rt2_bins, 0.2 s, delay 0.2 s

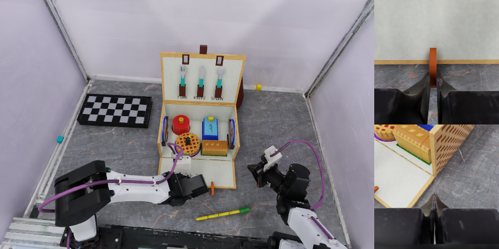R 279 -231 90, 74 57 -34, 61 -79 -1, 0. L 193 25 22, 57 2 -82, 4 -100 0, 9. Camera -83 -12 884, 55 3 -83, 8 -100 2

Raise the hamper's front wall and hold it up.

0 128 128 128 128 128 128 255 128 130 138 130 132 128 250
